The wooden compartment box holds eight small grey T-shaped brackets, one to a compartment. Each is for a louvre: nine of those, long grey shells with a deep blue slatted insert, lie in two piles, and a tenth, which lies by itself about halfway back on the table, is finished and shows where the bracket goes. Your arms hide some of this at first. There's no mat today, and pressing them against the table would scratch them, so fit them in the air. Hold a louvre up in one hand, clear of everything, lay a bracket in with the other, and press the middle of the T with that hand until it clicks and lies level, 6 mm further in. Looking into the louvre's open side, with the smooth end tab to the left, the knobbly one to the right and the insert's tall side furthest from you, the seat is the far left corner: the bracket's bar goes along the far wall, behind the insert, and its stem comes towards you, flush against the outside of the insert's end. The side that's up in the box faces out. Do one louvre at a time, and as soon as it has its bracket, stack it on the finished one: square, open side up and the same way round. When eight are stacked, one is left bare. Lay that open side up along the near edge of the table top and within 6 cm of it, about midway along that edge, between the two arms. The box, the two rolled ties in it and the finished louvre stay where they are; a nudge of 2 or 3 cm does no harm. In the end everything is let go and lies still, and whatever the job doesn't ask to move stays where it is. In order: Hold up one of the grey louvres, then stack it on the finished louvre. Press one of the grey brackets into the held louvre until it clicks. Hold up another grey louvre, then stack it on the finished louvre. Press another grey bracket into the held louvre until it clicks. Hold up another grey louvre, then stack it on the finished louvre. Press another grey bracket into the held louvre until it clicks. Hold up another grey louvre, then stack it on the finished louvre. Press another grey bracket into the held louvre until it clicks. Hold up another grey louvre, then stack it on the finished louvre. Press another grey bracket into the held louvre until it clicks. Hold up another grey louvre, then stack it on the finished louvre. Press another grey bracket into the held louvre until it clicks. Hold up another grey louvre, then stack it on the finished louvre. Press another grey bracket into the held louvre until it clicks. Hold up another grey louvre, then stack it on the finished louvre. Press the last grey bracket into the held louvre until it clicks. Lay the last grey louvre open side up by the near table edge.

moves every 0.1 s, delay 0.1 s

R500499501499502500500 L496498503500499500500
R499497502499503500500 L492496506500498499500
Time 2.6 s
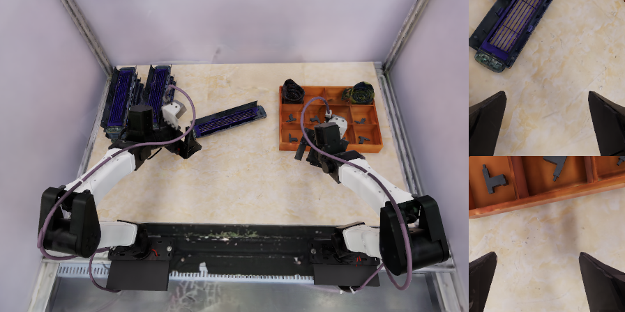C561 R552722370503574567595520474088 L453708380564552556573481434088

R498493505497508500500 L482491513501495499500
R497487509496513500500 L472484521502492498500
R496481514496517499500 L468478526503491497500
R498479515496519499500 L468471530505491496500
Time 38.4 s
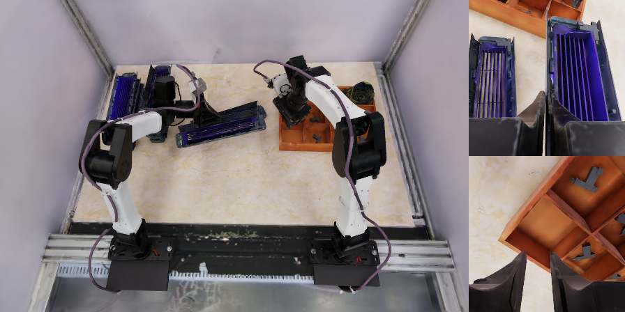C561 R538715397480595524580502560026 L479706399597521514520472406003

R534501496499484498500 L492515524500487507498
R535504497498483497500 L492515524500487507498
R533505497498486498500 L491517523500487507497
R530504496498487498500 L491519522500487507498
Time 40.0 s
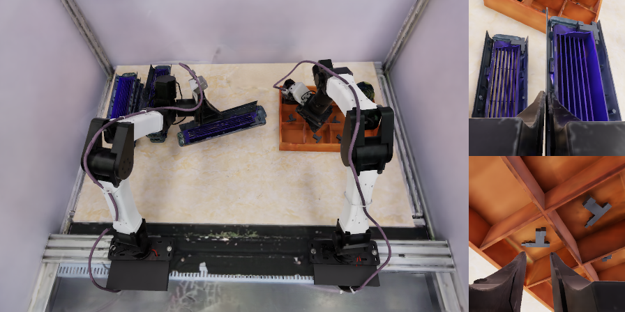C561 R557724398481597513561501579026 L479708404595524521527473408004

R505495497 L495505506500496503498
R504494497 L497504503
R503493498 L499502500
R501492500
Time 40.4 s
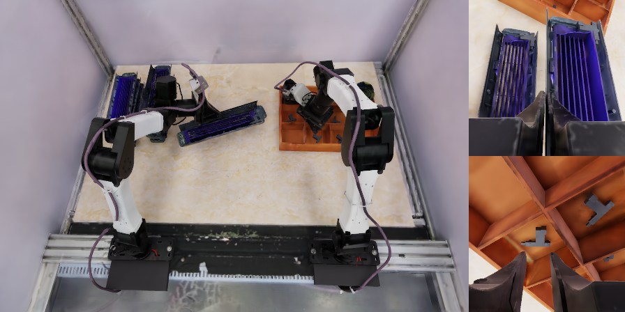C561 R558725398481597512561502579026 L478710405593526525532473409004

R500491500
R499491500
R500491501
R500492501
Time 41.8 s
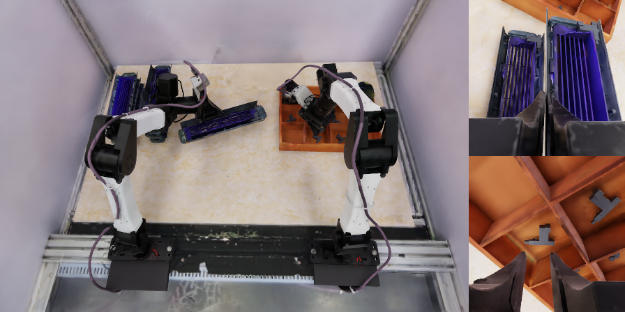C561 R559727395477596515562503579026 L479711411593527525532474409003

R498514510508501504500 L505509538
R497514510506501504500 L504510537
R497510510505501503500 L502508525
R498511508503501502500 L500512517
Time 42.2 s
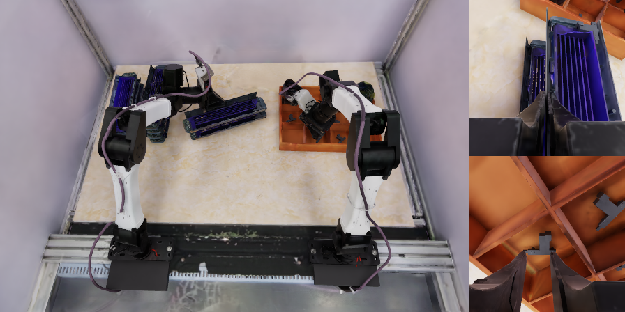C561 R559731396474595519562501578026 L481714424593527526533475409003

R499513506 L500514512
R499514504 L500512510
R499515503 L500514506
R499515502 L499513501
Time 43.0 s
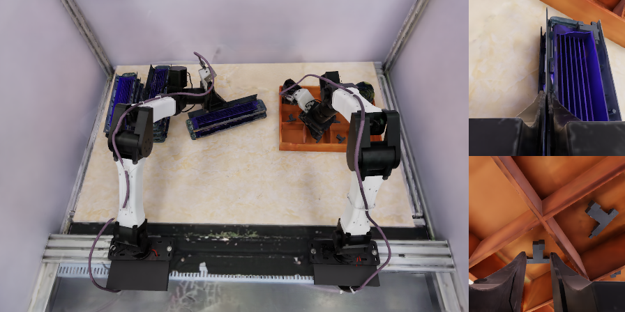C561 R558732398473594523562498578026 L481723427593529525533471410003

R500516499497501500500 L499506501503501498498
R499515499497501500500 L499509499
R499514499497501500500 L499510498
R499513499497501500500 L498508497
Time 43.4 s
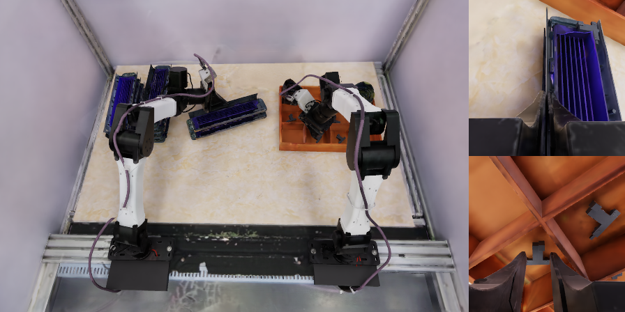C561 R558733398473594522562499578026 L482724428593528525533473409003

R500509499 L498505497
R499503501 L498503497
R500499501 L498503497
R500499502 L498503496
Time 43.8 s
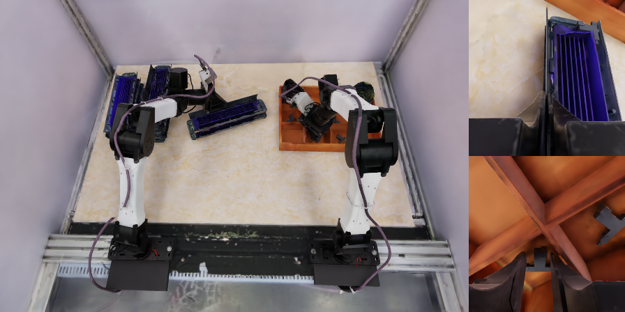C561 R558736397473594520562501578026 L482725428593527525533474409003

R500500501 L498504496
R500499501 L499504496
R500499501 L500502497
R500500501
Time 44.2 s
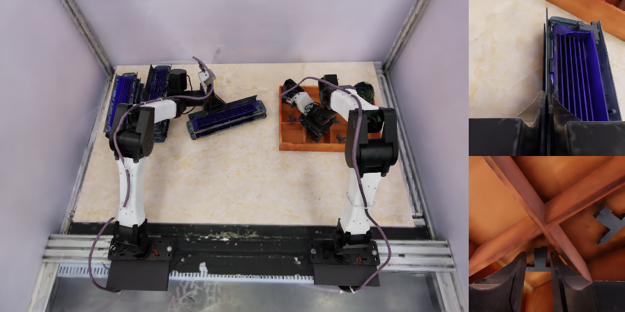C561 R558736397473594520563502578026 L481726428593526525532474409003

hold
hold
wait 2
L501499500500500500514
L500497500500500500507
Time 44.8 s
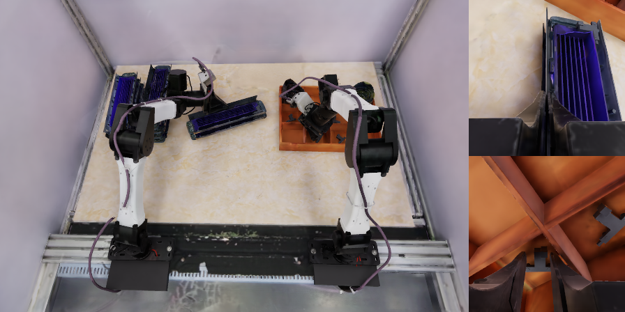C561 R558736397473594520563502578026 L481726428593526525531474409004

L500496500500500500505
L500496500
L500496501500499501517
L500497501500499501518
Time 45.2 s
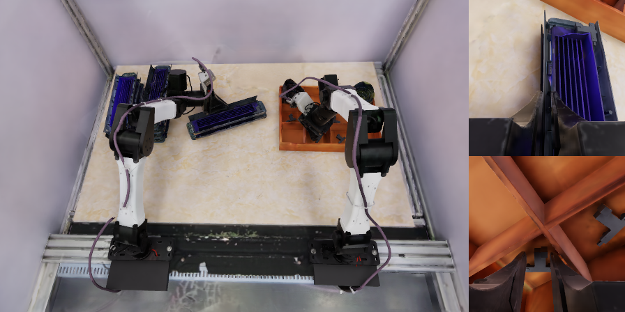C561 R558736397473594520563501578026 L481725427594525524530474408014

L500497501500499501513
L499497501
L499497501
L500497501
L500495501
L499494501
L499485502
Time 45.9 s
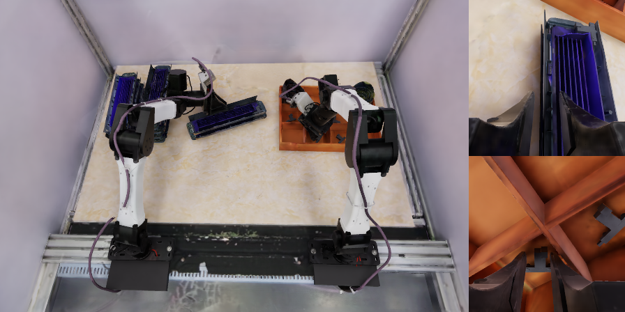C561 R558736397473594520563501578026 L481726427594526524530473409026

L499476502
L497468503501497501500
L495461505503496501500
L489458507506492501500
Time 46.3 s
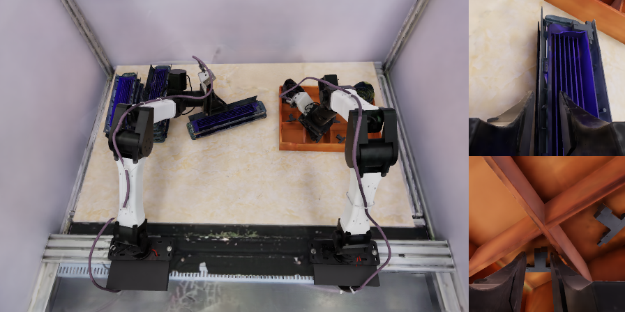C561 R558736397473594520563501578026 L481724426593527523531471409026

L484463508506489502500
L475470508506483503516
L468476509506479504516
L461478511507475505511
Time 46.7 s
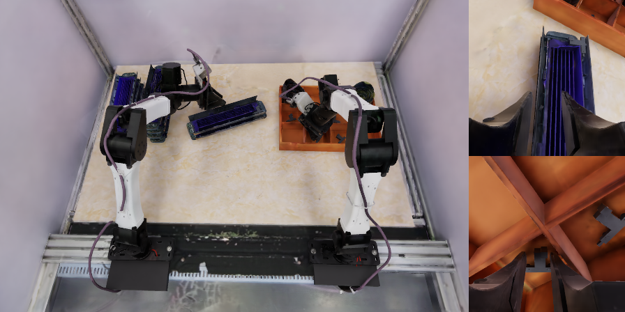C561 R558736397473594520563501578026 L477714426591527531538476411036

L458475515509472506500
L456472517511470507500
L454471519511469507500
L453472519511469507500
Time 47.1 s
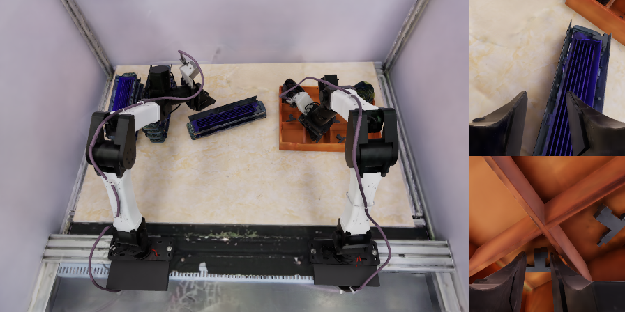C561 R558736397473594520563501578026 L467710426580531552558483420042

L451474520510468507500
L449476519509468508500
L449476519508468508500
L448476518508468508500
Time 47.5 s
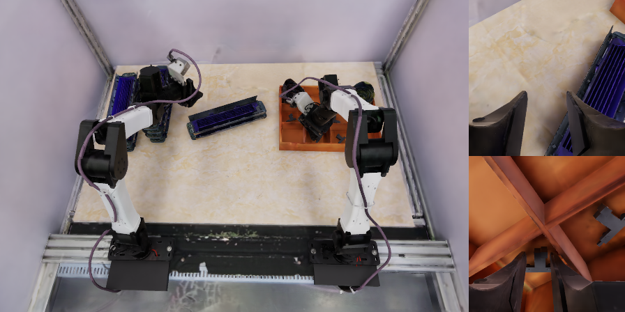C561 R558736397473594520563501578026 L455704430562532572577494437042

L447477517507467508500
L445480515506467509500
L445482513505467509500
L456487509503475507500
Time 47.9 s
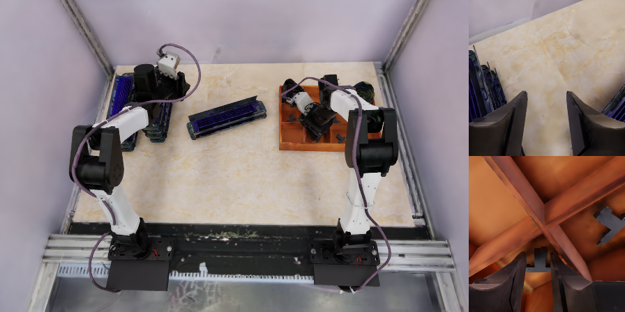C561 R558736397473594520563501578026 L443699434539531587591504458042

L458490507502476506500
L461490506501478506500
L463488506502478506500
L469486505503482505500
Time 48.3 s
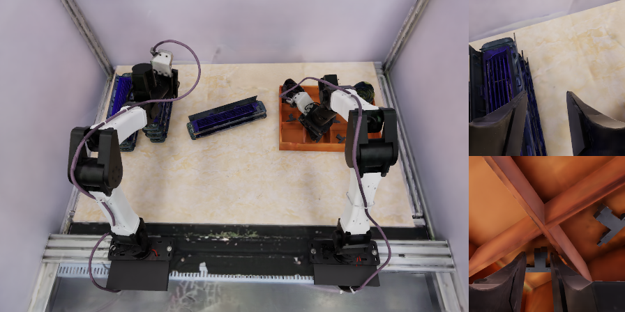C561 R558736397473594520563501578026 L434699435520533592596510475042

L472484506504484504500
L474483507504486504500
L476484507504487504500
L478484507504488503500
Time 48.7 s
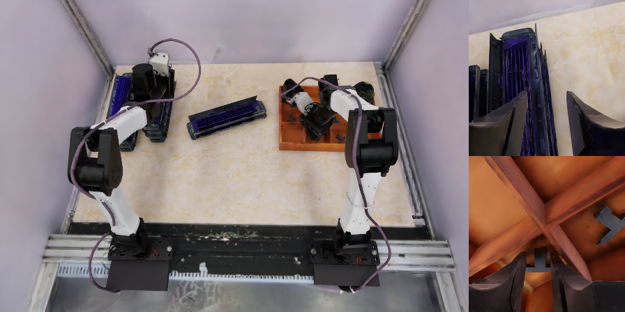C561 R558736397473594520563501578026 L429699435509535593598514485042

L482487507505490503500
L485490506505492502500
L487493506504493502500
L489494506504494501500
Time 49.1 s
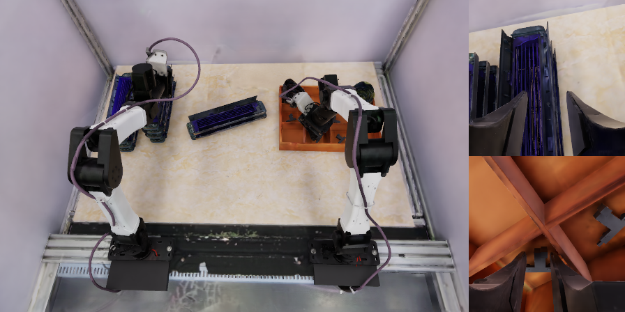C561 R558736397473594520563501578026 L426699436504535594598516490042

L490494506504494501500
L490494506504495501500
L490494506504495501500
L491494506504495501500
L491494506504495501500
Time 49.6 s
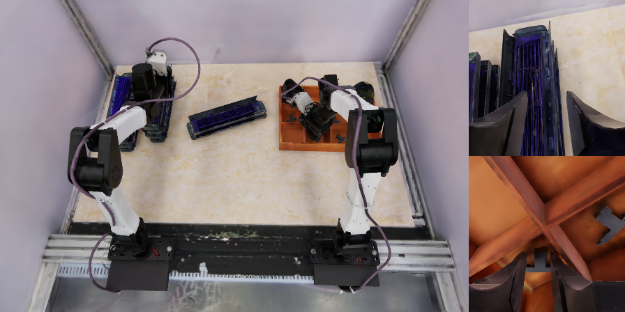C561 R558736397473594520563501578026 L426699436503535594598516491042

L492495506504496501500
L494498504503497501500
L497500503
L499503502
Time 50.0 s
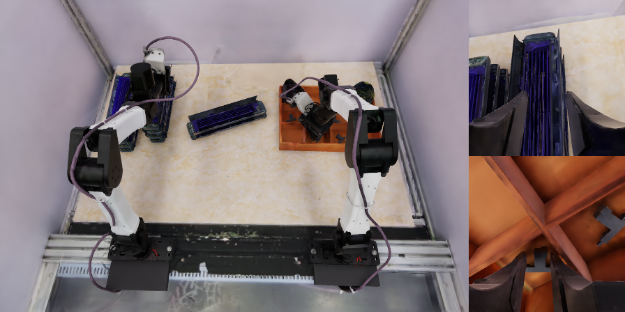C561 R558736397473594520563501578026 L424696437499530595598517496042

L501505500
L501504500
L502502499
hold
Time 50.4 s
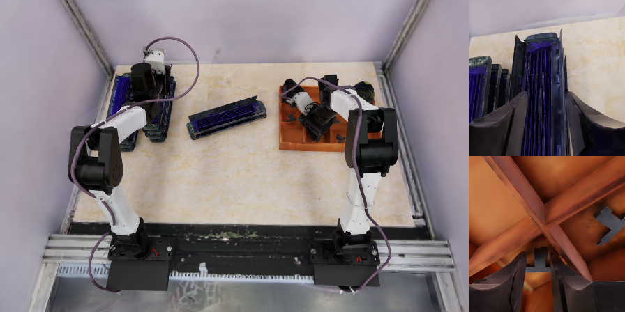C561 R558736397473594520563501578026 L423697437498530595598517497042

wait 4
L501504500
L501507500
L501515502
L502523504
L502529503
L502529502
L501523502
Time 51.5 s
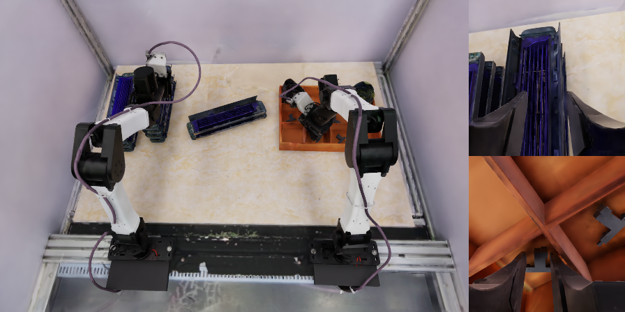C561 R558736397473594520563501578026 L424705438498532595598517496042

L501512502
L500508501
L500508500
L500510500
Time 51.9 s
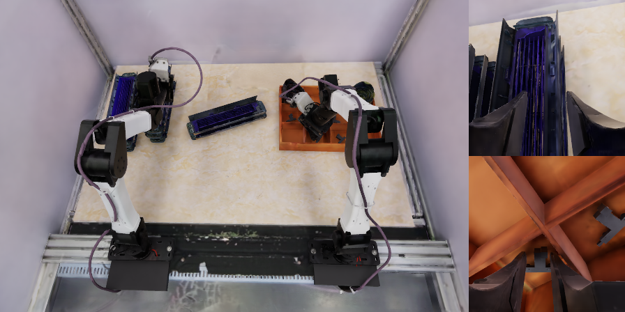C561 R558736397473594520563501578026 L424708439498531595598517496042

L500513499
L500511499
L500510498
L501509499
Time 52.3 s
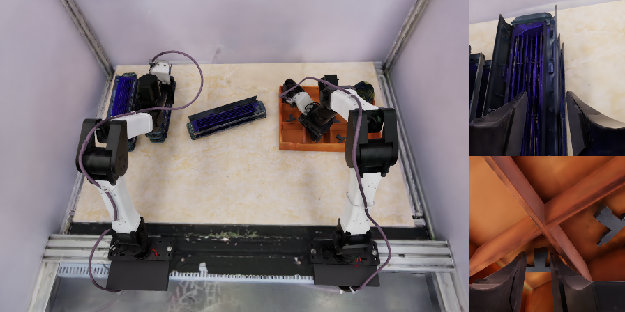C561 R558736397473594520563501578026 L424711439498531595598517496042

L501508498
L500508498
L499506498
L500504499
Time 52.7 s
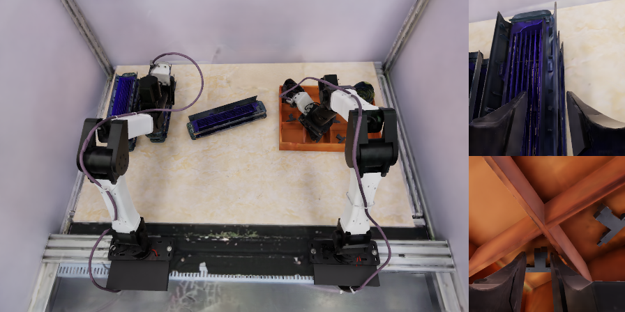C561 R558736397473594520563501578026 L424712439498531595598517496042

L500504499
L500504498
L500504498
L500503498
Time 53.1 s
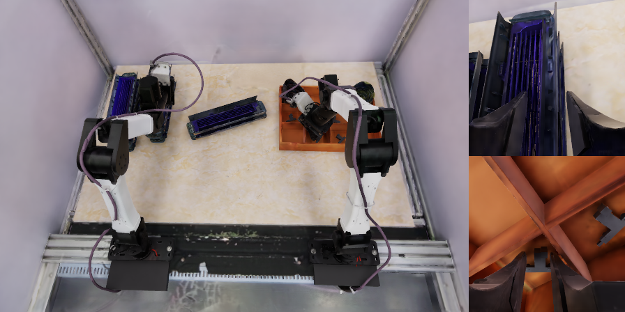C561 R558736397473594520563501578026 L424713439498531595598517497042

L501501500
hold
hold
R500499500500500500482 L500500500500500500460
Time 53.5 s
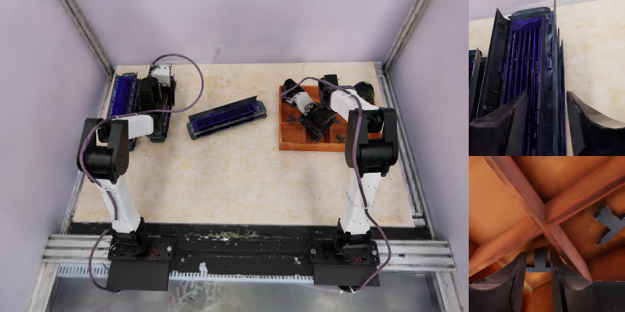C561 R558736397473594520563501578026 L424713438498531595598517496042

R500500500500500500482 L500499500500500500460
R499499500500500501488 L500501500499500500472
L500501499499500499483
L500502499499500499483
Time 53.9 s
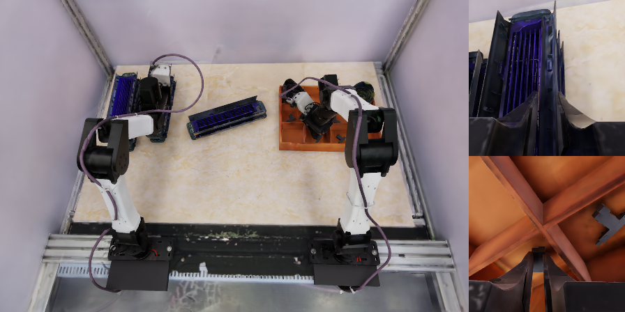C561 R559736398474594520563501578011 L424713439498530595598517497018

L500502499499500500483
L501498499
L501494499
L500484499
L500474499
L507467493499502500490
L515461488500504499490
L526458481501506499490
L537457477504509499490
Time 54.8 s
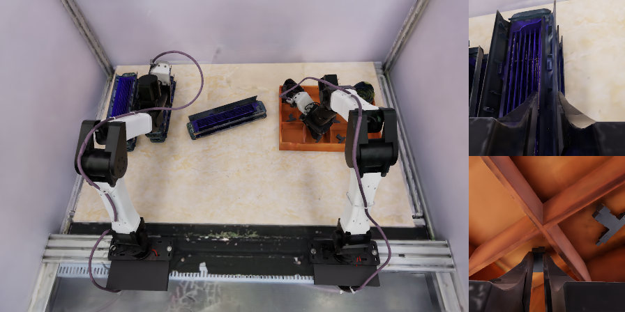C561 R559736398474594520563501578011 L425711436499535594598518495018

L536458478506509499490
R499497500 L536462476506509498490
R500495500 L534466476506509498490
R501493500501500499500 L537467473506509498490
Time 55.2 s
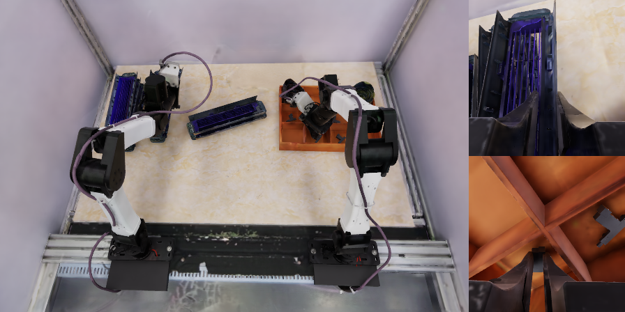C561 R558736398473594520563501578011 L435706429507537593597518486018

R501493500 L529468481507507498490
R501486500 L529467481508508497490
R501480500503500499500 L529467480508509497490
R502474500503500499500 L533469473507512497490
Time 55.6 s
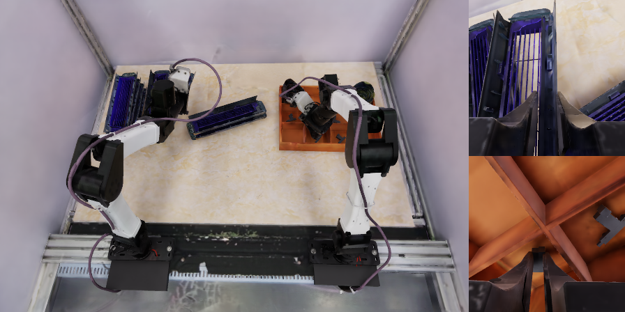C561 R558735397473594520563501578011 L444705422514538591596518478018

R502477501503500499500 L529467481508510497490
R501470501 L530467479508513496490
R501465501502500499500 L530470477508514497490
R501458501 L533473471507516497490
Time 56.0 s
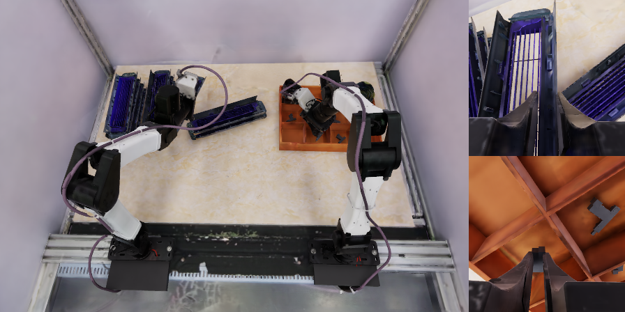C561 R558728397472593522563500578011 L453703414525538589593516467018

R497453498502502500500 L538472468507521497490
R493452494501504500500 L539472467508524497490
R492464492499505500500 L529474474508520497490
R483470486498510501500 L529478471507522497490
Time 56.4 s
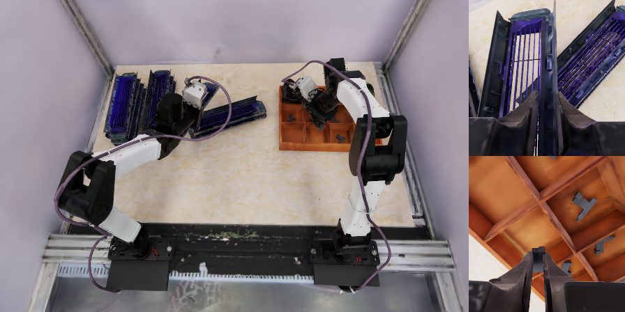C561 R558717398472592526564497577011 L461703405539537584587515453018

R473474482498514502500 L531480469507525497490
R464477478499519502500 L530482467507527497490
R461479476500523502500 L530482467508528497490
R470488478499522501500 L525482473508524497490
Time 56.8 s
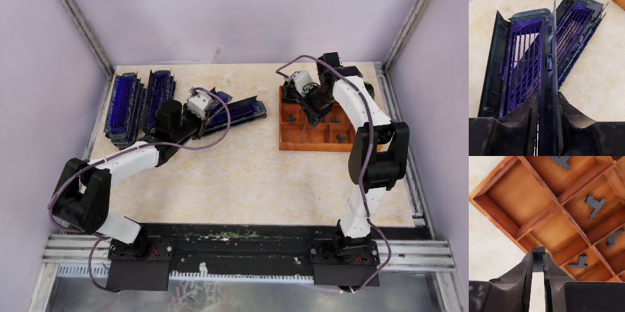C561 R549708394471591529571500570011 L467704397556538574576513436018

R471492483500524501500 L523484474508524496490
R472493486501526501500 L523484473508525496490
R474495488502524500500 L521483476509523496490
R471491488504525501500 L519483477509523495490
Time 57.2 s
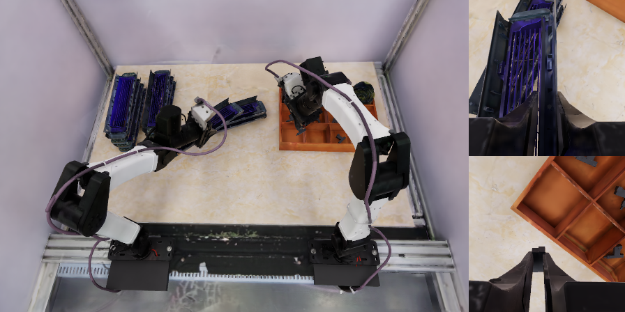C561 R538704387474591532583504556011 L472707389569539561562511422018

R470489489505526501500 L518484476510524495490
R475491491505525500500 L516484479510522495490
R473490490505526500500 L516486478510523494490
R472490489505527500500 L516487479510524494490
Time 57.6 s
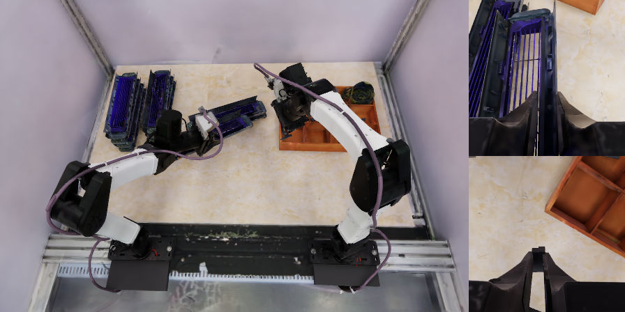C561 R527701381477590538591506541011 L476710381580539546546509412018

R476492491505525500500 L514489481510522494490
R474491490506526500500 L514494479509524495490
R476489490507527500500 L514500477508525495490
R481489493507525499500 L512500480507523495490
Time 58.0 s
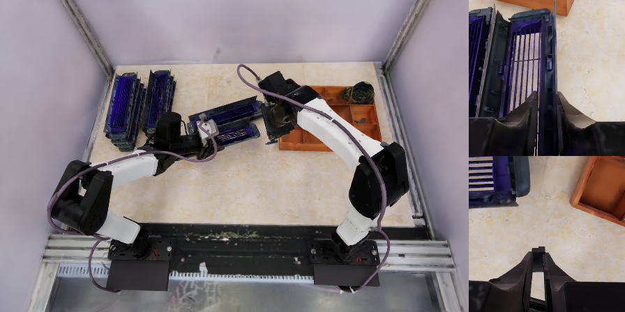C561 R515699375484589543597507521011 L479712375589535529527511404018

R484491495507523499500 L511502478506523495490
R488494500507521499500 L511501477506523495490
R494497503506517498500 L509499480505520495490
R497504505505513497500 L507498483504517496490
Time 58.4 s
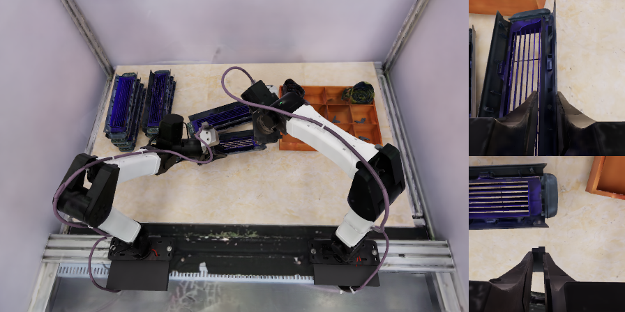C561 R509698371489588547599509508011 L481715370593534516513512402018

R500509507505510496500 L506496487504513496490
R502512508505508495500 L505494490504511496490
R501516507504506495500 L505492493503509496490
R501516507504505495500 L504492494502508496490
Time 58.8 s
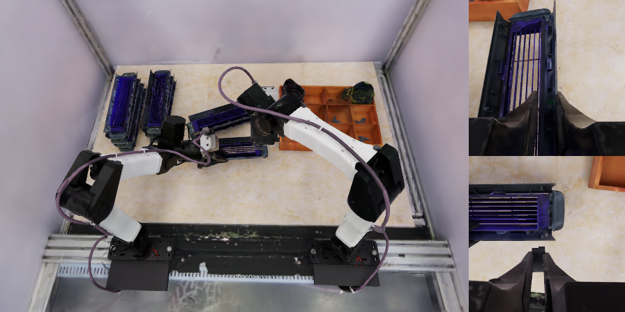C561 R508698370491587548600510501011 L482717367594533508504513401018

R501516508504504495500 L504491495502507497490
R501516508504504495500 L504490496502506496490
R501517508504503495500 L504489498503505496490
R502517507504503495500 L504488498503505496490
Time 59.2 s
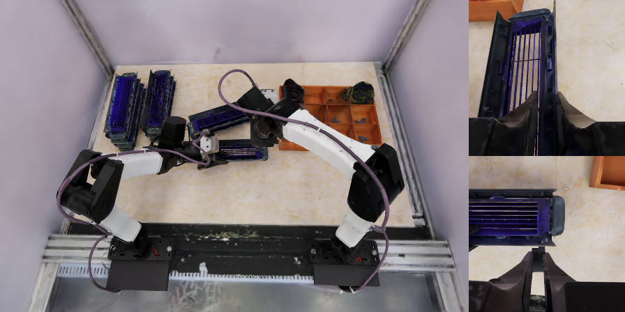C561 R508701370492587549600510500011 L482718366594533506502512401018

R502515508504503495500 L503488499503504496490
R501512508504503495500 L503489501503503497490
R501509508504503495500 L502491503502502498490
R502508508504503495500 L502492503
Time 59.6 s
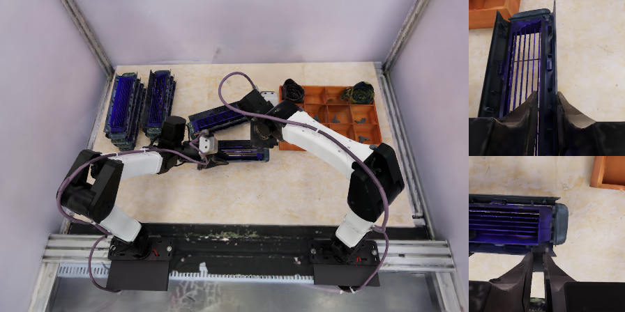C561 R508702370492587549600510500011 L483716365595531503498513401018

R502509507504503495500 L501496502
R502509507504503495500
R502509506503502495500
R503507505502502496500
